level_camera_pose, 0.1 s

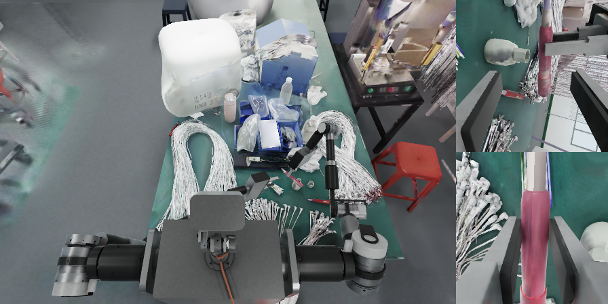R 309 1177 642, -37 88 -30, 64 47 61, 15. L 222 1162 592, 84 36 41, 30 -93 21, 42. Camera 1301, 0 84 55, 100 0 0
R577794411463588470564547561015 L556791398584536541530407521042

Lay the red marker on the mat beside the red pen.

R580794408466590472562544565011 L554790397583537541530407522042
